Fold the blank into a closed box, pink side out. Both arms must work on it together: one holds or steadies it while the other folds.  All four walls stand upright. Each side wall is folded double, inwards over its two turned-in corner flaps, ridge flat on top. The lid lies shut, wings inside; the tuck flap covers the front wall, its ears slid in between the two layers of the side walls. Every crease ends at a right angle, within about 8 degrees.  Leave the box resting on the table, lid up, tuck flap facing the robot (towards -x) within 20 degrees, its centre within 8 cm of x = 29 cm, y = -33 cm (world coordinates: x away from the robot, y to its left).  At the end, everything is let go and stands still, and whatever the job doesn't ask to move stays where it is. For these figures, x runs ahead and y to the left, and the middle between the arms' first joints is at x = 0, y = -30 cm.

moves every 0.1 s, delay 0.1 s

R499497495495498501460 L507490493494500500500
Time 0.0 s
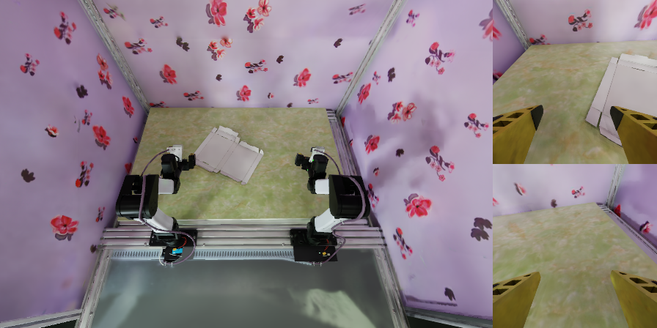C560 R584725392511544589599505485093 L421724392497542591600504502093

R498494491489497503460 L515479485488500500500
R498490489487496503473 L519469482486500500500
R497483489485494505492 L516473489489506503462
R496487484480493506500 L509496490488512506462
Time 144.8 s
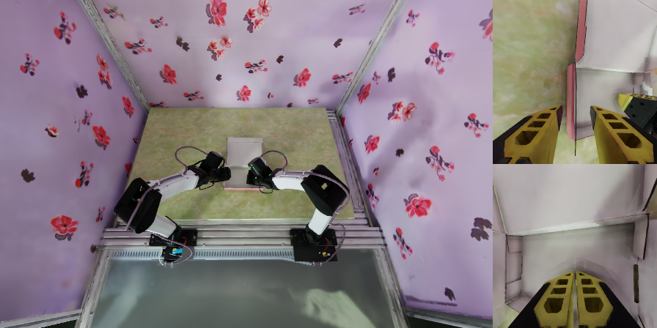C560 R508739366464582544592540501000 L476729365531584545594466499039

R504508493497499498500
R504508493497499498500
R504508493497499498500
R504508493497499498500
R504508493497499498500
R504508493497499498500
R504508494497499498500
R504508493497499498500
R504508493497499498500
R504508493497499498500 L509500499
R504508493497499498500 L518499499
R504508493497499498500 L517498500
R504508494497499498500 L519497503
R504508493497499498500 L517497505499497500500
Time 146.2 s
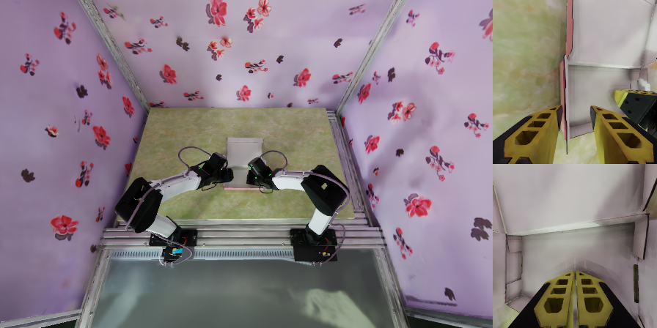C560 R508739366464582544592540501000 L480729364532584544594467495039

R504508493497499498500 L518498504498497500500
R504508493497499498500 L516499503498497500500
R504508493497499498500 L510503503498496500500
R504508493497499498500 L506507503498496500500
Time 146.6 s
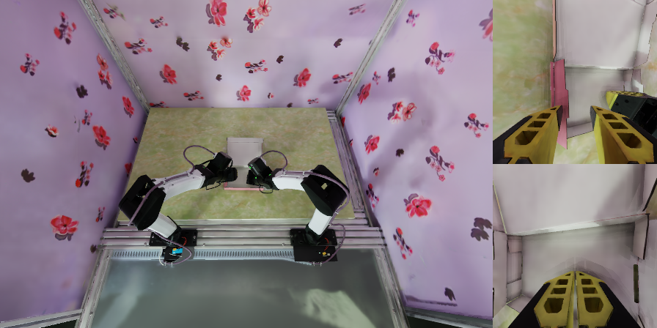C560 R508739366464582544592540501000 L484728365532584544594467495039

R504508493497499498500 L504510503498496500500
R504508493497499498500 L505511503499497500500
R504508494497499498500 L506511503
R504508493497499498500 L506509504
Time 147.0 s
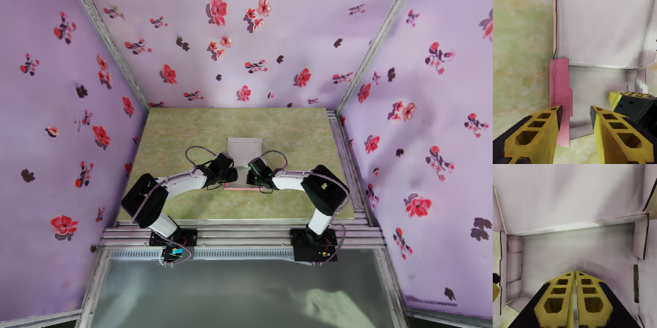C560 R508739366464582544592540501000 L484730364530585543595468497039

R504508493497499498500 L506507504
R504508493497499498500 L505506504500498498500
R504508493497499498500 L505505503
R504508493497499498500 L504506503
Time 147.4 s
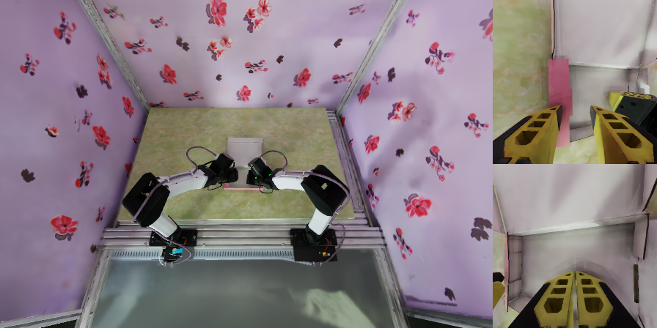C560 R508739366464582544592540501000 L485730364530585544595468497039

R504508493497499498500 L504506503
R504508493497499498500 L503505502
R504508493497499498500 L502502501
R504508493497499498500
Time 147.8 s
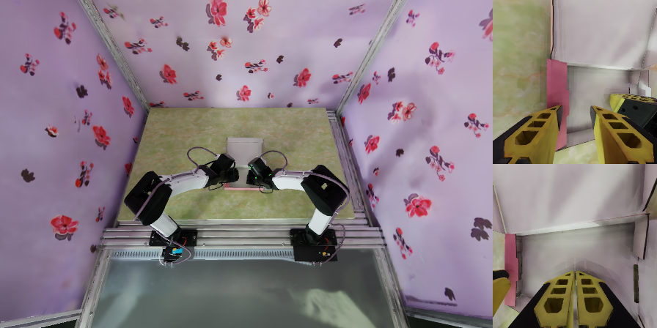C560 R508739366464582544592540501000 L486732365530585544594467498039

R504508493497499498500
R504508493497499498500
R504508493497499498500
R504508493497499498500
R504508493497499498500 L498485499
R504508494497499498500 L496470500
R504508493497499498500 L496470500
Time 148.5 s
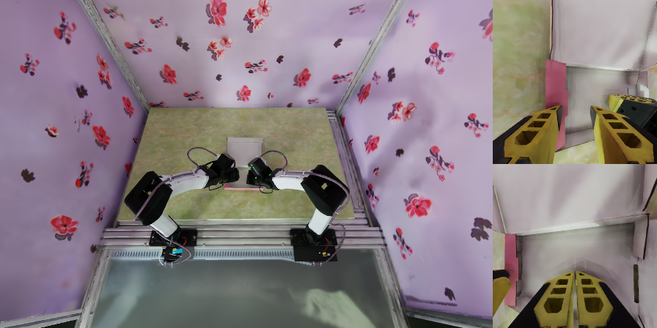C560 R508739366464582544592540501000 L486732365530585544594467499039

R504508493497499498500 L498471501
R504508493497499498500 L492481500501500506493
R504508493497499498500 L485490499500500514493
R504508493497499498500 L480491501501500519500
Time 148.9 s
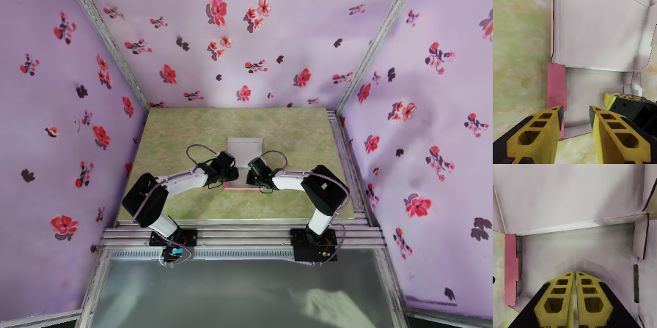C560 R508739366464582544592540501000 L485728365529585544595469499034

R504508493497499498500 L478494501501501523500
R504508493497499498500 L475500499500501526500
R504508493497499498500 L473503498499501527500
R504508494497499498500 L477501498499501522500
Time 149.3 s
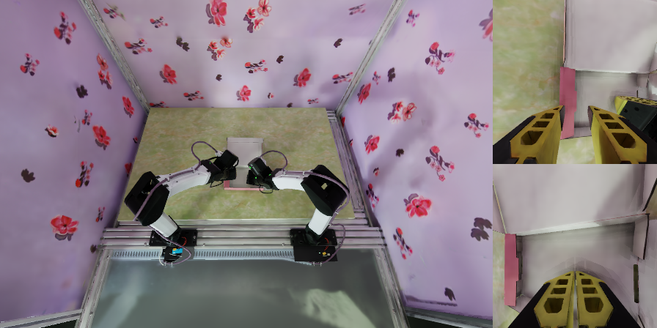C560 R508739366464582544592540501000 L481727366514588545599485499032

R504508493497499498500 L482501499499501515500
R504508493497499498500 L487501499500501510500
R504508493497499498500 L491503499500502507500
R504508493497499498500 L492506498499502506500
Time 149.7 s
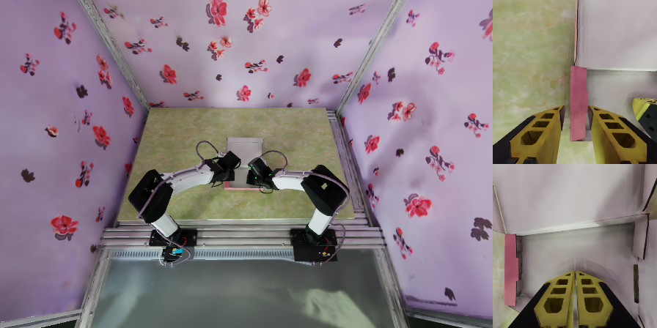C560 R508739366464582544592540501000 L478728366504589546600496500032

R504508493497499498500 L493508498499502505500
R504508493497499498500 L493510498499502505500
R504508493497499498500 L495507499499502504500
R504508493497499498500 L496503500500502503500
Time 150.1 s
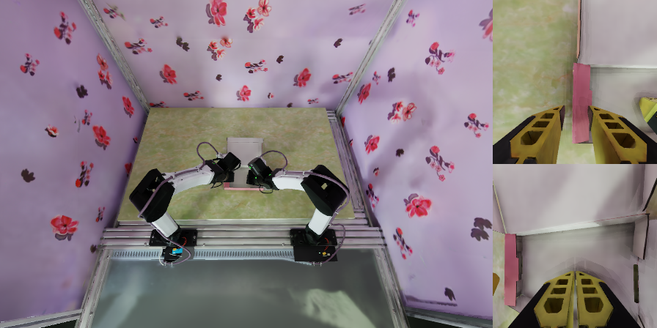C560 R508739366464582544592540501000 L477731365502590545600498499032

R504508493497499498500 L496500501500501503500
R504508493497499498500 L496500500500501503500
R504508493497499498500 L496500500500501503500
R504508493497499498500 L496500500500501503500
R504508493497499498500 L496500500500501503500
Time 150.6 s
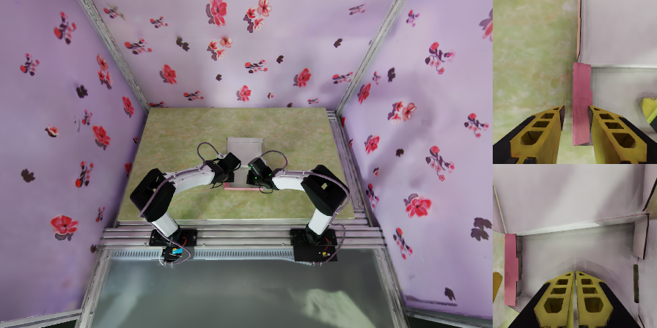C560 R508739366464582544592540501000 L477731365502589545600499499032

R504508493497499498500 L496500500
R504508493497499498500 L497500499
R504508493497499498500 L497500499
R504508493497499498500 L498500499
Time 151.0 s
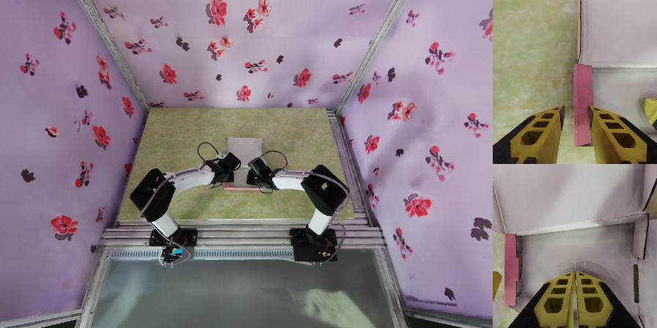C560 R508739366464582544592540501000 L476731366501589545600500498032

R504508493497499498500 L498500499
R504508493497499498500 L498500499
R504508493497499498500
R504508493497499498500
R504508493497499498500
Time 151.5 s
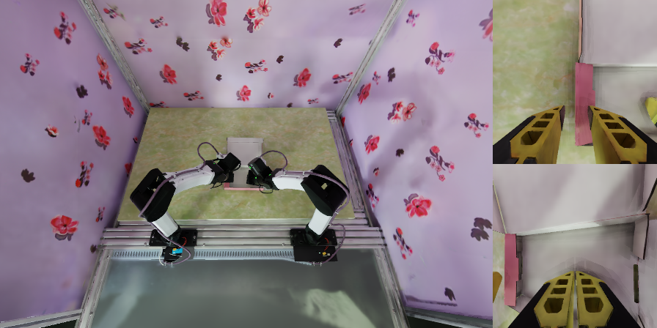C560 R508739366464582544592540501000 L476731365500589545600501498032

R504508493497499498500
R504508493497499498500
R504508493497499498500 L502499501
R504508493497499498500 L502499501
R504508493497499498500 L502499501
R504508493497499498500 L501499501
R504508493497499498500 L501498501
R504508493497499498500 L501498501
R504508493497499498500 L501498501
R504508493497499498500 L501503501
R504508493497499498500 L500508500
R504508493497499498500 L500513500
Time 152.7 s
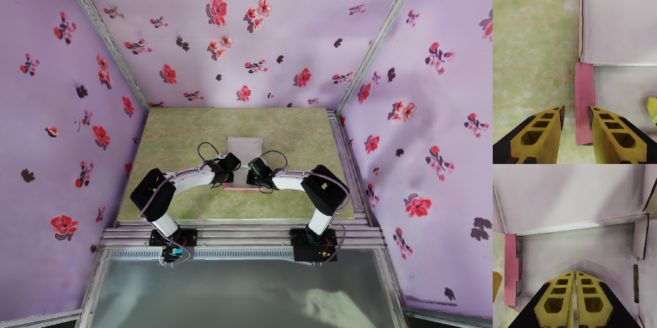C560 R508739366464582544592540501000 L476731365500590544600501498032

R504508493497499498500 L500516500
R504508493497499498500 L500514500
R504508493497499498500 L500514500501500499489
R504508493497499498500 L500514500501500499489
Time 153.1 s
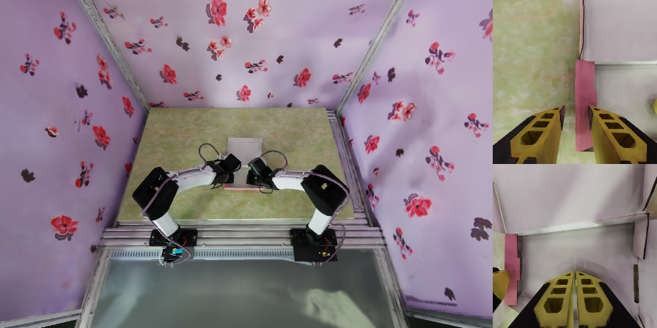C560 R508739366464582544592540501000 L476734365499590544600502498030

R504508493497499498500 L500515499501500499494
R504508493497499498500 L499516498
R504508493497499498500 L499516499
R504508494497499498500 L500514500
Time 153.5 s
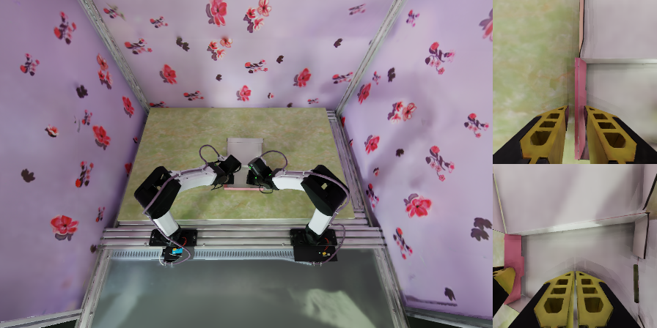C560 R508739366464582544592540501000 L476736365499590544600502498021

R504508494497499498500 L500511500
R504508493497499498500 L500508500
R504508493497499498500 L499507499
R504508493497499498500 L499507499
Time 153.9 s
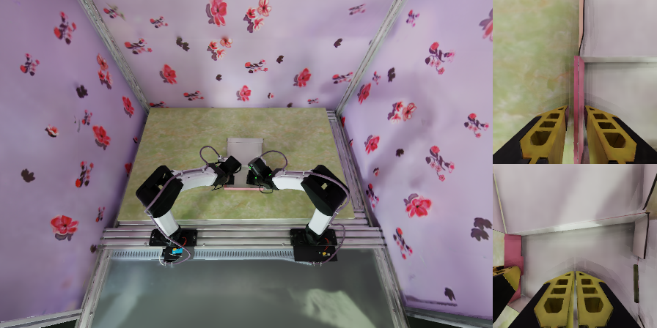C560 R508739366464582544592540501000 L476738366499590544600502498021

R504508493497499498500 L498507498
R504508493497499498500 L498507498
R504508493497499498500 L499505499
R504508493497499498500 L500502501
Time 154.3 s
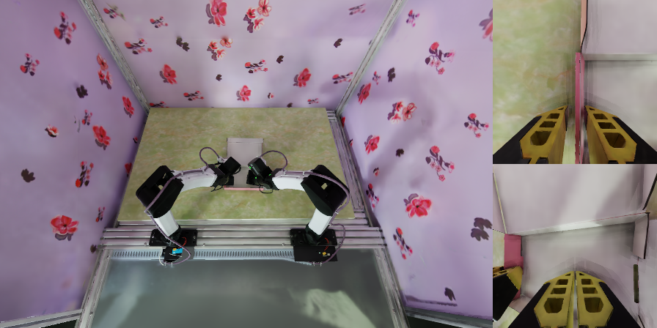C560 R508739366464582544592540501000 L476739365499590544600502498021

R504508494497499498500
R504508493497499498500
R504508493497499498500
R504508493497499498500
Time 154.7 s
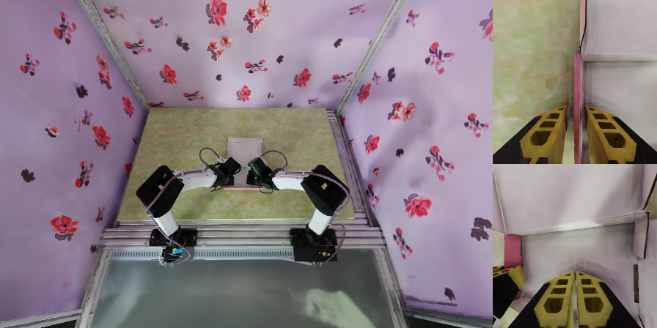C560 R508739366464582544592540501000 L476740365500589545600501498021

R504508493497499498500
R504508493497499498500 L500500499500500500495
R504508493497499498500 L500500499500500500495
R504508493497499498500 L500500499500500500495
R504508493497499498500 L500500500500500500495
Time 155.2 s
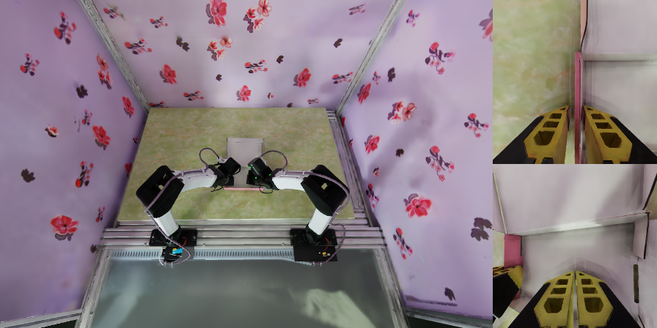C560 R508739366464582544592540501000 L476740365500589545600501498016

R504508493497499498500 L500499500500500500495
R504508493497499498500 L500500500500500500495
R504508493497499498500 L499500500500500500495
R504508493497499498500 L499500499500500500495
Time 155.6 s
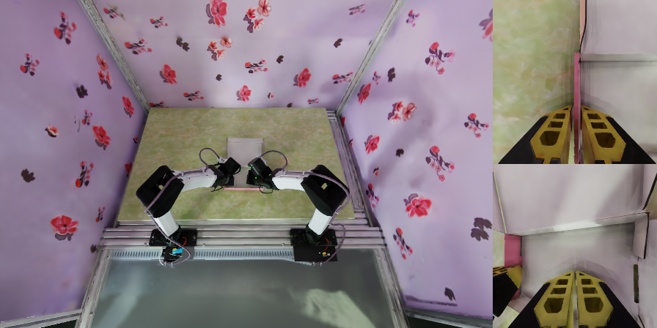C560 R508739366464582544592540501000 L476740365500589545600501498009

R504508493497499498500 L499500499499500500495
R504508493497499498500 L500500499499500500495
R504508493497499498500 L500500499499500500495
R504508493497499498500 L501500499499501500495
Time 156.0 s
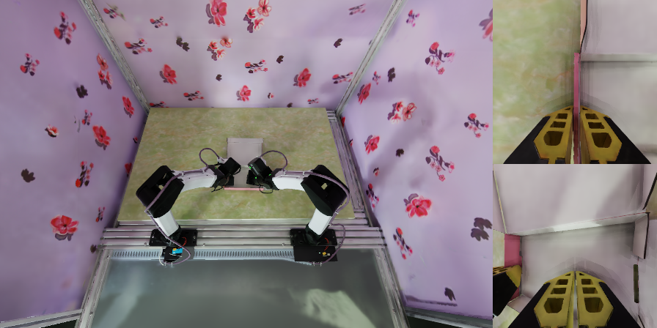C560 R508739366464582544592540501000 L476740365500589545600501498006

R504508493497499498500 L500500499499501500495
R504508493497499498500 L501500499499501500509
R504508493497499498500
R504508493497499498500
R504508493497499498500
R504508493497499498500
R504508493497499498500
R504508493497499498500
R504508494497499498500
R504508493497499498500 L501500499499501500534
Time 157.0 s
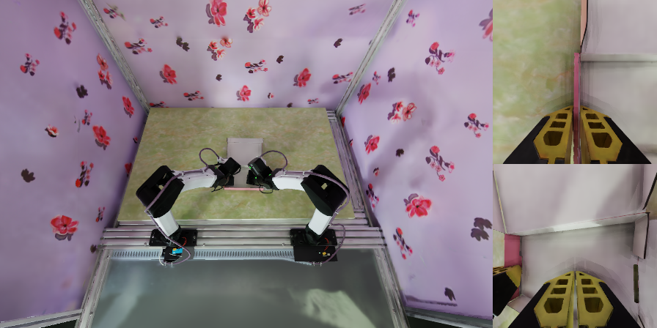C560 R508739366464582544592540501000 L476740365500589545600501498006

R504508493497499498500 L501500499499501500534
R504508493497499498500 L500499500500500500518
R504508493497499498500
R504508493497499498500
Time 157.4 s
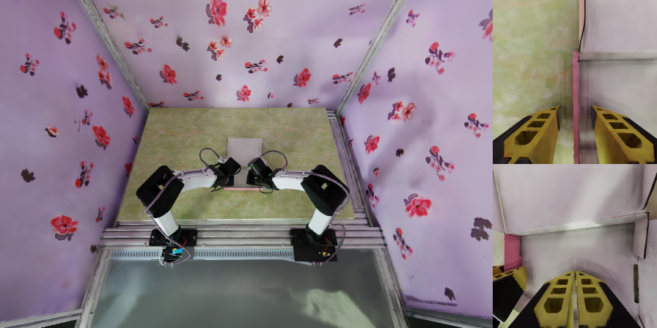C560 R508739366464582544592540501000 L476740365500589545600501497039

R504508493497499498500
R504508493497499498500 L501494498
R504508493497499498500 L501490495
R504508493497499498500 L500479491
R504508493497499498500 L500470487
R504508493497499498500 L501457483502498498500
R504508493497499498500 L502450483503497497500
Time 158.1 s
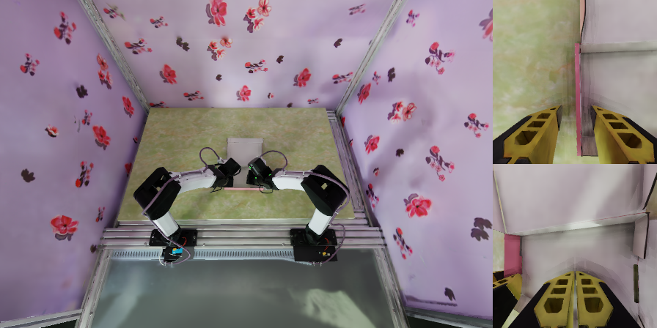C560 R508739366464582544592540501000 L475736362499591542600503495039

R504508493497499498500 L500459486503497498500
R504508493497499498500 L503469498501496492500
R504508493497499498500 L507478510499496487500
R504508493497499498500 L516484518498497480460
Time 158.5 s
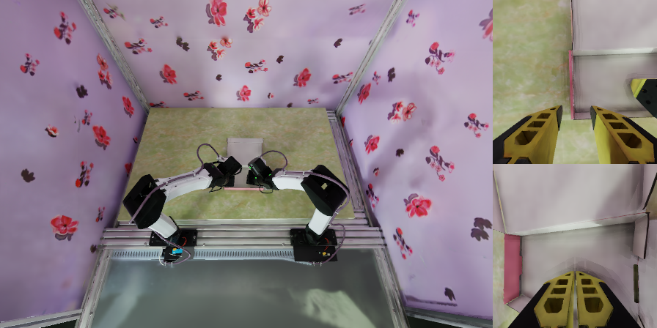C560 R508739366464582544592540501000 L478726358504590543600499494039

R504508493497499498500 L524486524499497475460
R504508493497499498500 L533490525500499472484
R504508493497499498500 L540491528501500470500
R504508493497499498500 L534505524502500476500
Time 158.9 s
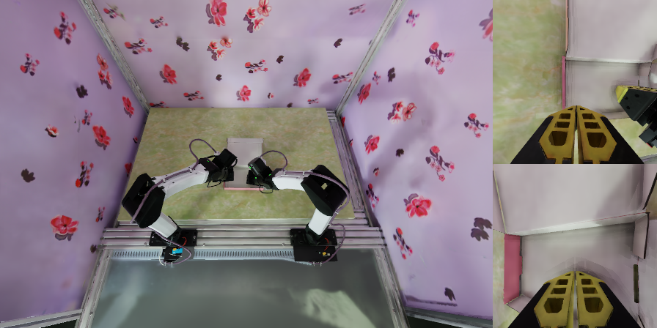C560 R508739366464582544592540501000 L481725362519591538598481498000

R504508493497499498500 L525519518503499483500
R504508493497499498500 L517529512503499489500
R504508493497499498500 L510536508503498493500
R504508493497499498500 L508528509504498493500
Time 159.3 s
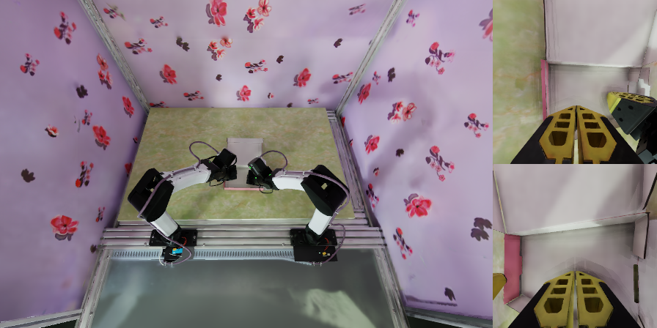C560 R508739366464582544592540501000 L486732365529589536595469498000

R504508493497499498500 L508517510505498493500
R505494499497500498500 L509509512506498493500
R507480505497501498500 L508508512506497494500
R506481505497500498500 L505507509505497495500
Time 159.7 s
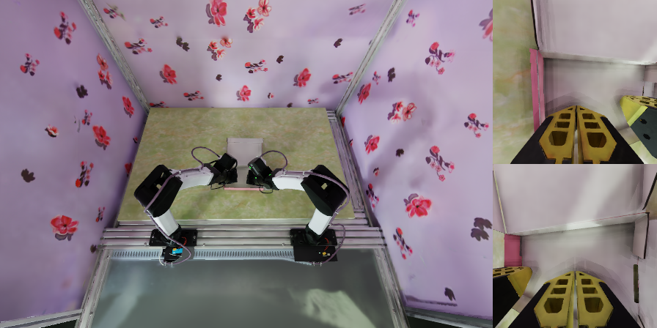C560 R508739366465583543592539500000 L487739366531588536595468497000

R504469505 L503505507504497496500
R497457504 L502504505503497496500
R493446505503498503500 L501504504502498497500
R487434510506498506500 L501504503502498497500
